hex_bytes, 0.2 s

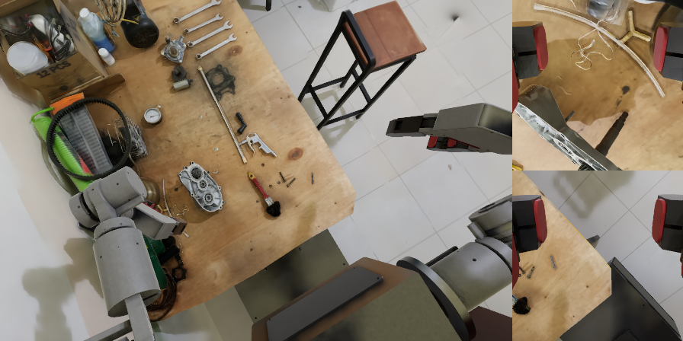R 433 756 234, -13 96 25, 95 19 -25, 106. L -292 959 23, 0 100 0, -85 0 53, 106. Camera 1056, 1 98 18, 100 -1 0

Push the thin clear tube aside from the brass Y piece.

8008008008008008000008027D78CD7F87FD808000
